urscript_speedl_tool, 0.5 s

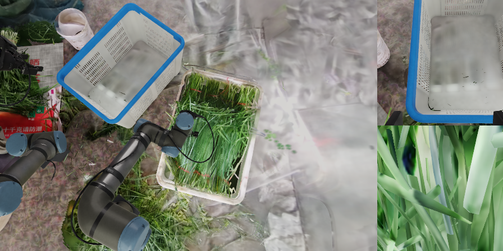R -19 1233 226, 0 100 0, 97 0 -22, 71. L -671 909 487, 28 87 40, 79 2 -61, 87. Camera 1537, 0 98 22, 100 0 0

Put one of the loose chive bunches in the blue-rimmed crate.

speedl(in_tool([0.002, -0.006, -0.182, 0.00, 0.00, 0.00]), a=5) # right
rq_move(167) # right
speedl(in_tool([0.000, 0.000, 0.000, 0.00, 0.00, 0.00]), a=5) # left
rq_move(1) # left
